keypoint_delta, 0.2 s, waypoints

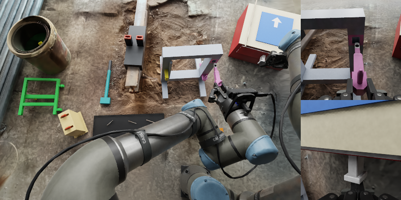R 542 736 391, -43 89 17, 83 46 -30, 4. L 258 614 233, -4 54 84, 100 1 4, 22. Camera 831, -4 96 27, 100 4 0

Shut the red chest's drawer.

R500500502496498501504502499 L499500500478501499523501501
